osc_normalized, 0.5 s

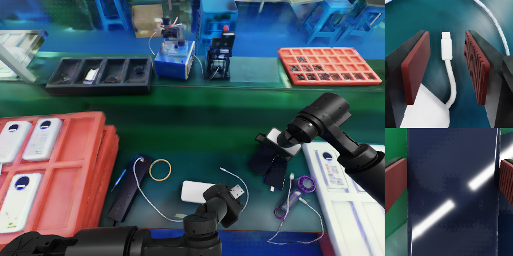R 644 -173 33, 27 -25 -93, -67 -74 1, 72. L 470 1 34, 26 -40 -88, -82 -57 1, 30. Camera 373 161 681, 50 -2 -87, -1 -100 1

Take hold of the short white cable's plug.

[-0.004, 0.017, 0.005, 0.001, -0.004, 0.000, -0.35, -0.001, 0.002, -0.006, -0.023, -0.013, 0.048, 0.49]
